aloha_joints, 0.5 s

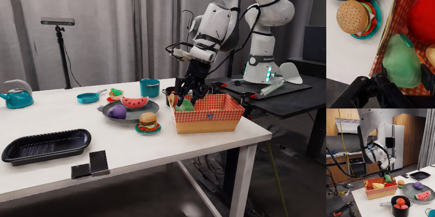R joints -6 30 21 -123 -60 160 -22, 580 173 110, 31 -7 -95, -95 2 -31, 50. Camera 990 777 392, -43 -82 -38, -88 47 0
[-0.113, 0.532, 0.370, -2.150, -1.054, 2.784, -0.378, 0.57]

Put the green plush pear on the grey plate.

[-0.337, 0.140, 0.624, -2.293, -0.511, 2.620, -0.875, 0.11]
